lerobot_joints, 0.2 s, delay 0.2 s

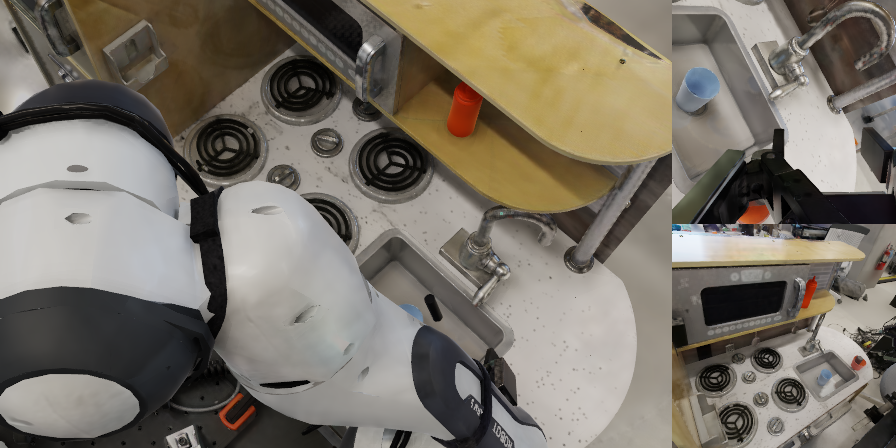R joints -19 44 -22 -120 107 118 -22, 534 -264 172, 75 36 -56, 66 -42 62, 58. Camera 229 -361 1155, 29 32 -90, 74 -67 0
{"j1.pos": -19.0, "j2.pos": 43.7, "j3.pos": -22.2, "j4.pos": -120.2, "j5.pos": 107.3, "j6.pos": 118.3, "j7.pos": -21.6, "grip.pos": 66}

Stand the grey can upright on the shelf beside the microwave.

{"j1.pos": -23.8, "j2.pos": 51.0, "j3.pos": -21.4, "j4.pos": -113.0, "j5.pos": 102.9, "j6.pos": 115.4, "j7.pos": 2.6, "grip.pos": 66}
